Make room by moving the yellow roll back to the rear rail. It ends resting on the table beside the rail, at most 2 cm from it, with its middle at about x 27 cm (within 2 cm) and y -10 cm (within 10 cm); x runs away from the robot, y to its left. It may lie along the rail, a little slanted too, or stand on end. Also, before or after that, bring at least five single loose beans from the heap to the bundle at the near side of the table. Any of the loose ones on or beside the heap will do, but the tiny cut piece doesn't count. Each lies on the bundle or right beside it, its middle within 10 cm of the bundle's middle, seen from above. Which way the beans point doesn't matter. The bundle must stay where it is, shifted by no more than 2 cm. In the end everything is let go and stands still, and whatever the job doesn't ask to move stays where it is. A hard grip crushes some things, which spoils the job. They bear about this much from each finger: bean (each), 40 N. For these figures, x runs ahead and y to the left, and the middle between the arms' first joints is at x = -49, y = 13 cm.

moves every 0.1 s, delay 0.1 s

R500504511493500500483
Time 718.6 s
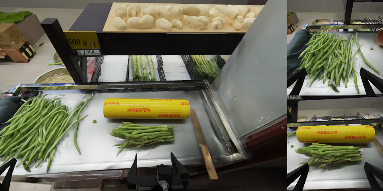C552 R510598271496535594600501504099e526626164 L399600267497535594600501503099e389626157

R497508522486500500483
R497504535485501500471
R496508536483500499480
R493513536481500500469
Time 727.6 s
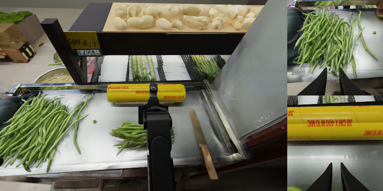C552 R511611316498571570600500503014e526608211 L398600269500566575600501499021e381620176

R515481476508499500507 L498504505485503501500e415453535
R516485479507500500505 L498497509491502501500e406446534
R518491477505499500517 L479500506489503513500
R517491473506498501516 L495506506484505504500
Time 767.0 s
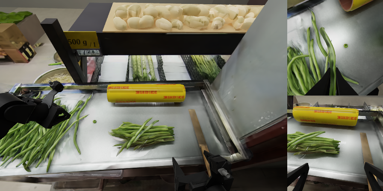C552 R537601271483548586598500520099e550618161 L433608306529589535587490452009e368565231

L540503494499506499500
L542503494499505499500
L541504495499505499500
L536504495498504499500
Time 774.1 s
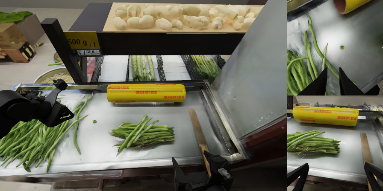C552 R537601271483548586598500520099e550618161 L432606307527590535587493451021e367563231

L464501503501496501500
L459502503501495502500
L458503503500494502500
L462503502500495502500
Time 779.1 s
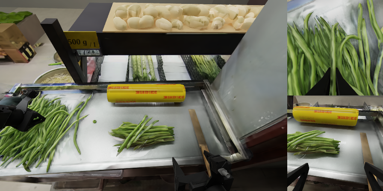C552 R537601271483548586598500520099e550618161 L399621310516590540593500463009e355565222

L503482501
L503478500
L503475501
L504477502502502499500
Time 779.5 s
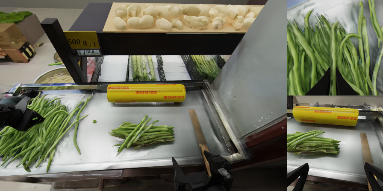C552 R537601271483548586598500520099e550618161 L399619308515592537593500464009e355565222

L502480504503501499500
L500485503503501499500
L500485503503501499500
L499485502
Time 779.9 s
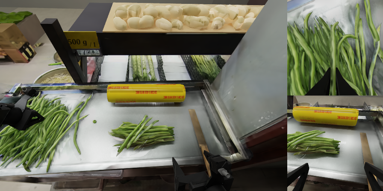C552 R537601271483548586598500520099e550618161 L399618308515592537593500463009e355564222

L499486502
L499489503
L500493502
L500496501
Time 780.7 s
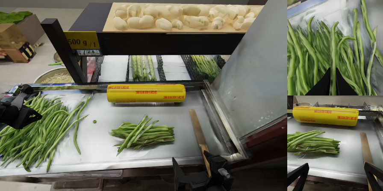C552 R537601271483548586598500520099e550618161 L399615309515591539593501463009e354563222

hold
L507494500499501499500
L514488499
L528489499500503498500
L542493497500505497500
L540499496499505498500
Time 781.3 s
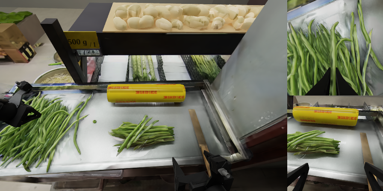C552 R537601271483548586598500520099e550618161 L403611309516591538593499463009e355562223

L546499495499507498500
L545500495499506498500
L538500496500505498500
L542501494499505498500
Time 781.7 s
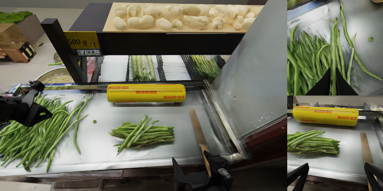C552 R537601271483548586598500520099e550618161 L414610308520590537591496459009e359563226

L544502493498505498500
L540502494499506499500
L542501494499506499500
L542502493499505499500
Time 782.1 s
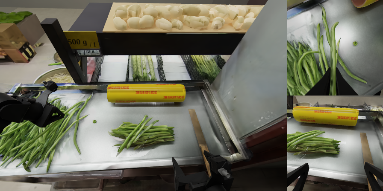C552 R537601271483548586598500520099e550618161 L426609308525590535589493456009e366564230

L538503494499505499500
L541504493498506499500
L542503493498505499500
L535503495499504499500
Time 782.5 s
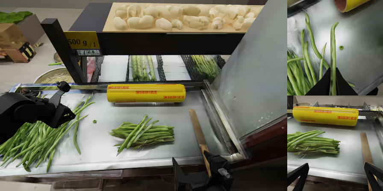C552 R537601271483548586598500520099e550618161 L439608306529590534587490452009e372565233

L537504494498505499500
L538505494498504500500
L534505495498504500500
L539503493498505499500
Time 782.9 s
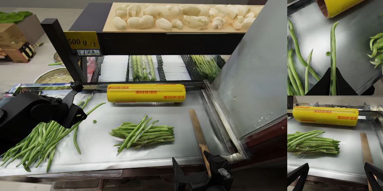C552 R537601271483548586598500520099e550618161 L449608306532589532585488448009e378566235

L538504495498504499500
L532505495499503500500
L537504493498504500500
L539505493498505500500
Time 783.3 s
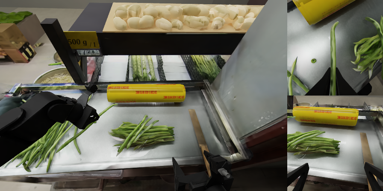C552 R537601271483548586598500520099e550618161 L460607305535589529583486445009e386566238

L534504495499504500500
L537504493498504499500
L538504494498504499500
L533504495499503500500
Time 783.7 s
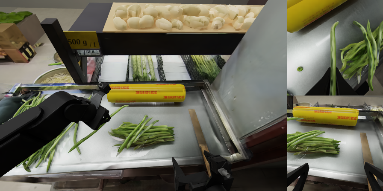C552 R537601271483548586598500520099e550618161 L472607304538589526580483442009e395565240

L537503492499504500500
L538504493498504500500
L533504494498503500500
L534503493499504499500
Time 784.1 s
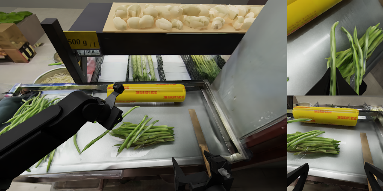C552 R537601271483548586598500520099e550618161 L484607303541588523577480439009e404564241

L531505494499504500500
L529507494498502500500
L524505494
L519507494499503501500
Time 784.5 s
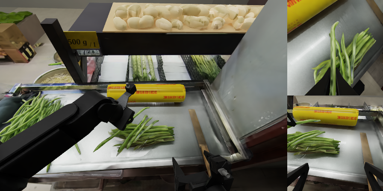C552 R537601271483548586598500520099e550618161 L493607302543588521575478437009e412563242

L516508496
L517508496
L518507493500502500500
L516506493
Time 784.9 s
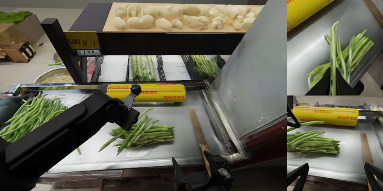C552 R537601271483548586598500520099e550618161 L497608302544587521574478437009e415562242

L511510494
L509513494
L508515493e510498499
L508514492e509497500
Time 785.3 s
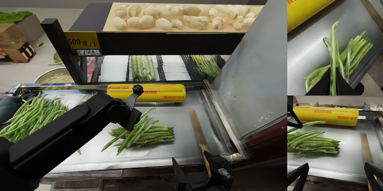C552 R537601271483548586598500520099e550618161 L498610302546587520574476437009e417562242

L505510495500502503514
L505503498500501502514
L505503498500501502509
L507504496
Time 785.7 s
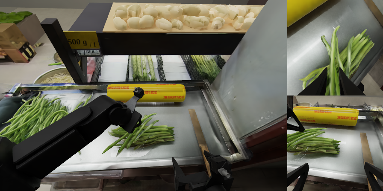C552 R537601271483548586598500520099e550618161 L498611302544587520574477436021e417561242

L507504495
L507503495
L504501497
L501502498
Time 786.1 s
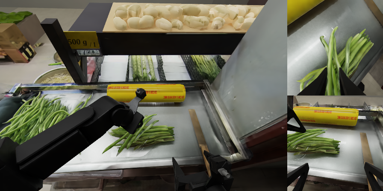C552 R537601271483548586598500520099e550618161 L499612301544588520573478436021e418561242

hold
hold
L499489499
L498478498
L485475502502498500500
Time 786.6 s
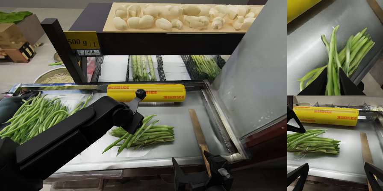C552 R537601271483548586598500520099e550618161 L499611300542589519574478436021e418561242

L470478506503496501500
L465490510502496501500
L461495512503495501500
L462495509503494502500
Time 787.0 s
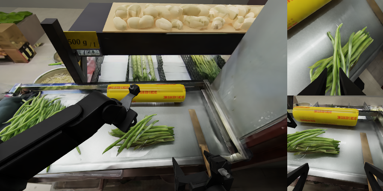C552 R537601271483548586598500520099e550618161 L492606301540589522577480439021e411560243

L469496506502497502500
L465499508502496502500
L460499508502494503500
L464499506502495503500
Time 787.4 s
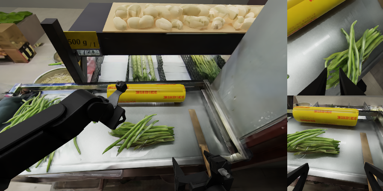C552 R537601271483548586598500520099e550618161 L480604303535590526581485444021e402560242

L462500508502495503500
L462500506502495503500
L466500506502496503500
L461501507502495503500
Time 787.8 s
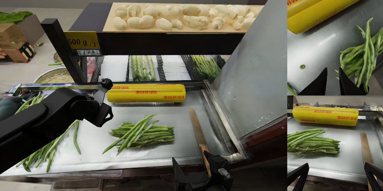C552 R537601271483548586598500520099e550618161 L468604305530590530585488449021e394559241

L459501506503494504500
L464502504502496503500
L462503504501496503500
L460504504502494504500
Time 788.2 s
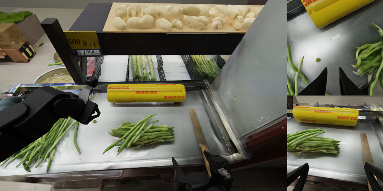C552 R537601271483548586598500520099e550618161 L458603307526591534588492453021e387559240

L465503504502495504500
L463505503501496504500
L460504504501495504500
L463503503501495503500
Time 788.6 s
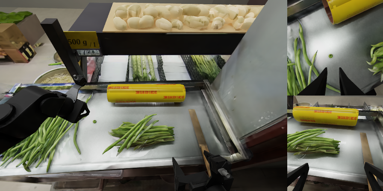C552 R537601271483548586598500520099e550618161 L446604309519591537591497459021e380558238

L460503504502494504500
L459503504502494504500
L466504502501496503500
L461504503501495504500
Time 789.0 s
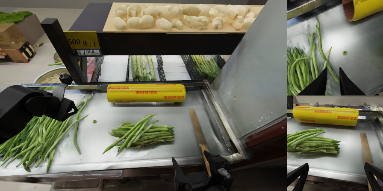C552 R537601271483548586598500520099e550618161 L434604311513591540594502465021e374557236

L458504504501494504500
L463503503501495503500
L459502503502494504500
L457502504502494504500
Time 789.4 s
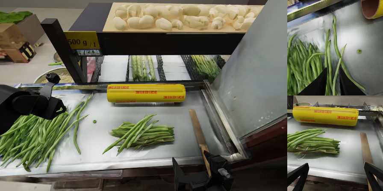C552 R537601271483548586598500520099e550618161 L423604312507591542596506471021e369557234

L464503502501495503500
L460503503501494504500
L458503504502494505500
L461503503502494504500
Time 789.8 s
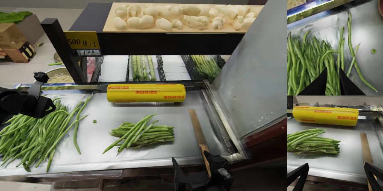C552 R537601271483548586598500520099e550618161 L412604313501590543597510476021e364556232

L456503504501493504500
L455504505501493504500
L458504504501494504500
L461507503501494504500
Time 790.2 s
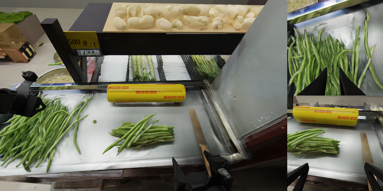C552 R537601271483548586598500520099e550618161 L401605315496590544597514482021e361555230

L467510502501495503500
L472512500500495503500
L476516498499496502500
L481518497499497502500
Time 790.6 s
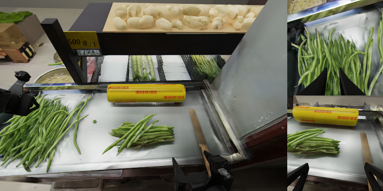C552 R537601271483548586598500520099e550618161 L396606316493589546598516485021e359555229

L484517496
L486513496
L488512497
L489512498
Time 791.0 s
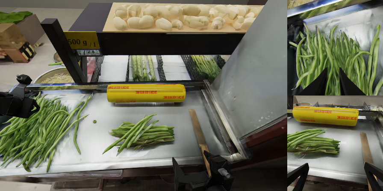C552 R537601271483548586598500520099e550618161 L394610316492589546598516486021e359557228

L489514497
L490514497
L491511497
L492508497
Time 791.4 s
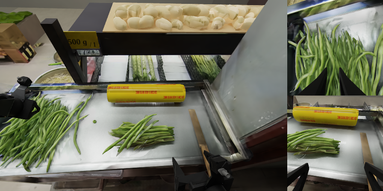C552 R537601271483548586598500520099e550618161 L393613316491589545598516488021e359558228

L493506497
L494506497
L494506497
L495505497
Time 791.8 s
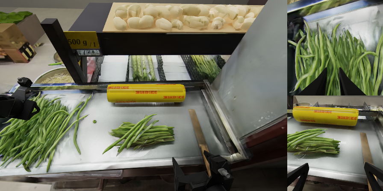C552 R537601271483548586598500520099e550618161 L393613316490589545598517488021e359558228

L496502499
L497500500
L496500500
L497500500
L497500499
L497500499
L497500499
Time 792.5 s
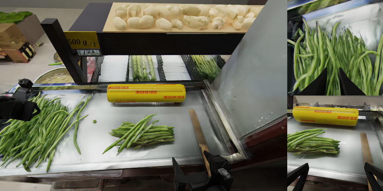C552 R537601271483548586598500520099e550618161 L392614315490589545598517488021e359559228

hold
hold
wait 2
L501505500
L501509500
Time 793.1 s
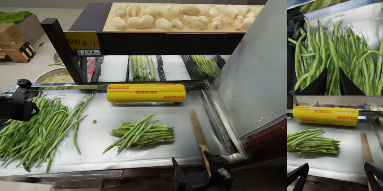C552 R537601271483548586598500520099e550618161 L391615315490589545598517488021e359559227

L502511499
L502511500
L502509501
L502511500
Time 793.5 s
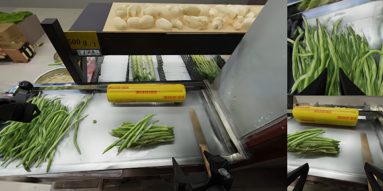C552 R537601271483548586598500520099e550618161 L391617315490589545598517488021e359560227

L501511500499500500486
L500511499499500500485
L503511498499500499493
L501510498
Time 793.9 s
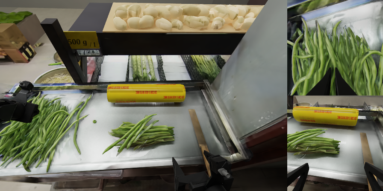C552 R537601271483548586598500520099e550618161 L391617316491588547598518487007e359560227

L502510498
L501509498
L501506498
L501502498
L502495499
L502489499
L502482500
L501478502
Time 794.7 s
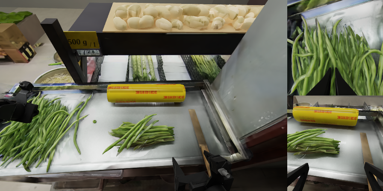C552 R537601271483548586598500520099e550618161 L392617314490589544598517487007e359560227

L499482503
L500484505502500499508
L503487504
L504488504
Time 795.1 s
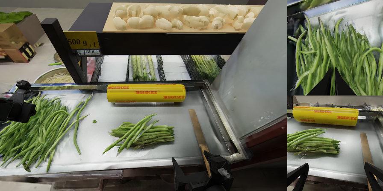C552 R537601271483548586598500520099e550618161 L390615314489589544598518488006e358559227

L504488504
L504488504
L503491503
L502496502
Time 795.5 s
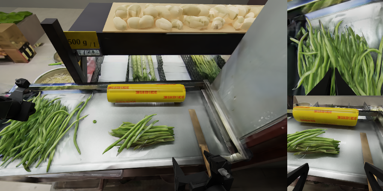C552 R537601271483548586598500520099e550618161 L391613315490589545598518487006e358558227

hold
hold
L508493499500501500500
L515488498
L530489497500504499500
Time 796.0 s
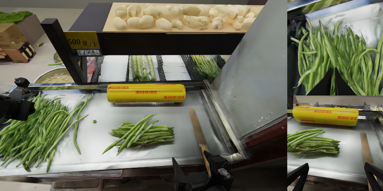C552 R537601271483548586598500520099e550618161 L392611314490589544598517488006e358557227

L541494495500506498500
L539500495500506499500
L545501494500507498500
L546503493499507498500
